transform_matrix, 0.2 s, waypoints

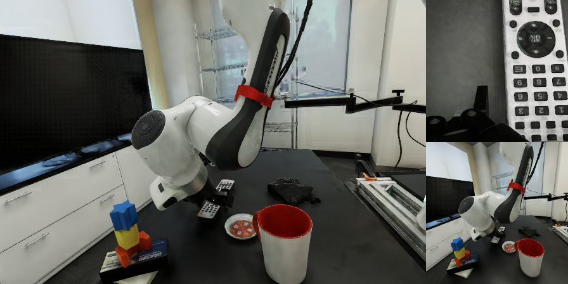R 520 -91 16, -12 -57 -81, -98 21 0, 76. Camera 400 398 357, 19 -94 -29, -98 -16 -12
matrix: -0.174 -0.977 -0.121 0.520 -0.795 0.212 -0.568 -0.091 0.581 -0.003 -0.814 0.016; gripper: 0.076

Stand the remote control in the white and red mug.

matrix: -0.174 -0.977 -0.122 0.520 -0.795 0.212 -0.569 -0.091 0.581 -0.002 -0.814 0.016; gripper: 0.072
